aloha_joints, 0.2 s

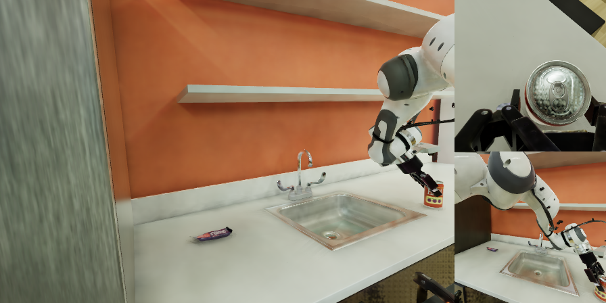R joints -30 53 -20 -80 -27 130 -76, 432 -607 62, -39 -45 -80, -76 65 0, 64. Camera -62 465 374, 92 -37 -12, -37 -93 -6
[-0.527, 0.920, -0.351, -1.404, -0.468, 2.268, -1.329, 0.77]

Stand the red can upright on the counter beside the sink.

[-0.527, 0.912, -0.348, -1.409, -0.469, 2.262, -1.331, 1.00]
